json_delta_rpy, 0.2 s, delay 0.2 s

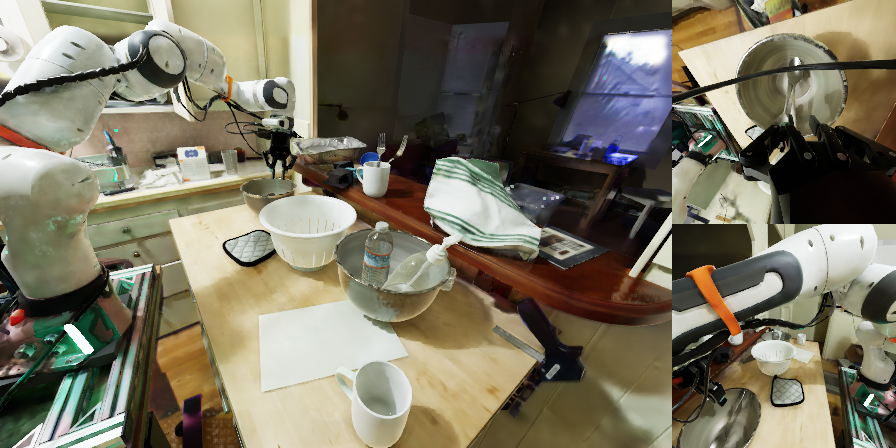R 524 406 153, -21 -24 -95, 98 -2 -21, 35. Camera 282 -588 473, 40 79 -46, 90 -43 3

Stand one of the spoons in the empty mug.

{"arm": {"rotation": {"roll": 0.2, "pitch": 0.0, "yaw": 0.2}, "grip": 0.39}}
